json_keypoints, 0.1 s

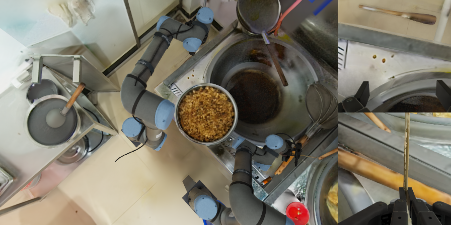R 589 -463 120, 35 -60 -72, -86 -51 0, 5. L 595 371 267, 1 0 -100, 98 19 1, 87. Camera 60 48 1380, 13 14 -98, 73 -69 0
{"right": {"points": [546.9, -390.8, 206.1, 600.1, -456.7, 120.2, 578.7, -469.3, 120.2]}, "left": {"points": [593.6, 371.5, 387.2, 647.2, 381.2, 267.6, 542.0, 360.8, 266.8]}}

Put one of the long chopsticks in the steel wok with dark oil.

{"right": {"points": [547.3, -388.9, 204.5, 600.3, -457.3, 120.8, 582.8, -467.7, 120.7]}, "left": {"points": [593.8, 371.6, 387.1, 647.5, 381.3, 267.4, 541.8, 360.8, 266.8]}}
